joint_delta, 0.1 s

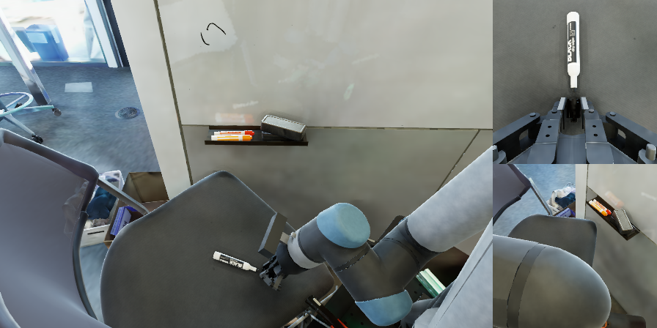R joints -184 -81 160 -191 -77 -29, 336 167 -2, 38 20 -90, 46 -89 0, 17. Camera 129 414 648, 55 -48 -68, -65 -76 0

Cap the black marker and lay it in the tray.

R507520491494494502484
